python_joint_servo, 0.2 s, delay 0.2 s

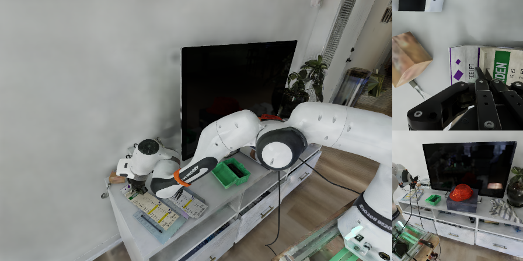R joints 39 87 13 -43 -37 151 -49, 590 -601 22, 18 -36 -92, -40 82 -40, 2. Camera 644 51 731, -42 -74 -53, -89 46 5
arm.servo_j([0.679, 1.513, 0.222, -0.742, -0.651, 2.630, -0.858])
arm.gripper.move(0.002)

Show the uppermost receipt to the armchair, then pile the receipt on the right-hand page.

arm.servo_j([0.676, 1.301, 0.156, -1.134, -0.725, 2.763, -0.682])
arm.gripper.move(0.000)
